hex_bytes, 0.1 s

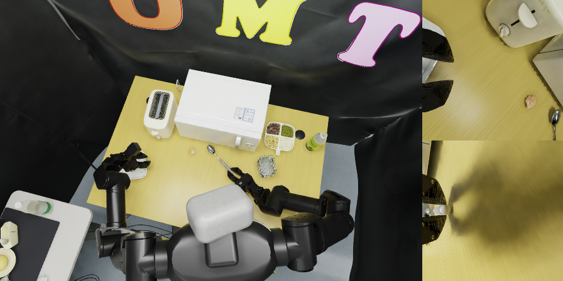R 84 1401 288, -50 64 58, -76 1 -65, 15. L -355 1339 337, 43 85 30, 57 0 -82, 26. Camera 1415, -1 95 31, 100 2 0

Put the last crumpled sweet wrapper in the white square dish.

7B98037AD800800800AC18F788689F8008008009D8
